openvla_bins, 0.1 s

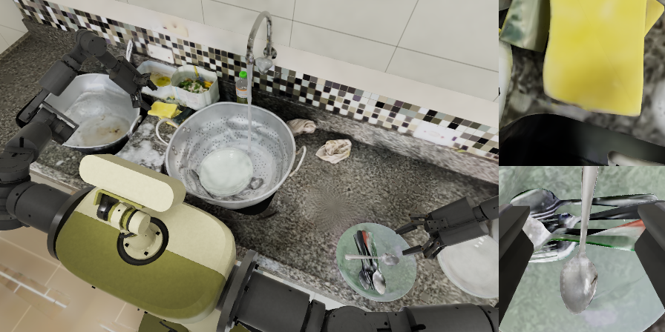R 431 211 918, -55 48 68, -10 -85 52, 48. L -385 -265 1313, 38 39 84, -15 92 -36, 78. Camera 1088, 0 -53 -85

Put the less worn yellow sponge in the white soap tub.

128 128 128 128 128 128 165 127 130 132 130 129 129 255
